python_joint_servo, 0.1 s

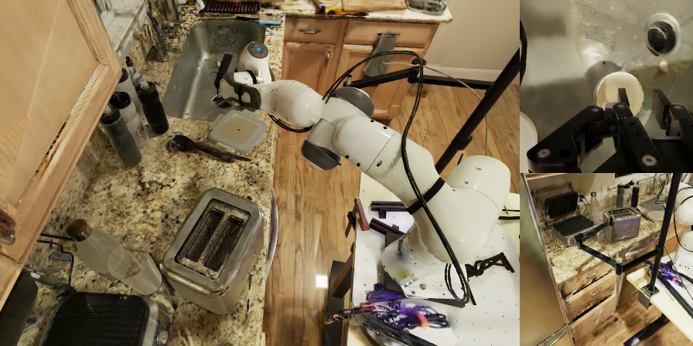R joints -26 83 -36 -42 53 144 120, 665 -594 6, 36 -30 -88, -5 -95 30, 29. Camera 328 399 934, 13 -56 -82, -97 -23 0
arm.servo_j([-0.449, 1.453, -0.634, -0.742, 0.922, 2.518, 2.087])
arm.gripper.move(0.029)

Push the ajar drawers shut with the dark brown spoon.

arm.servo_j([-0.446, 1.444, -0.634, -0.752, 0.923, 2.518, 2.081])
arm.gripper.move(0.030)
